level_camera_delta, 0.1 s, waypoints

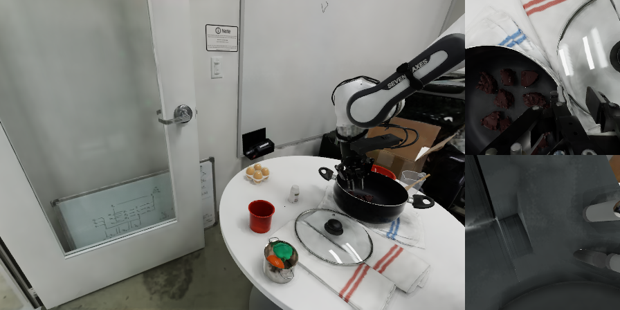R 423 438 627, 20 94 -27, -97 14 -22, 25. Camera 595, 1 46 89, 100 -2 0

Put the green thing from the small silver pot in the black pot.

R451492453508518502499
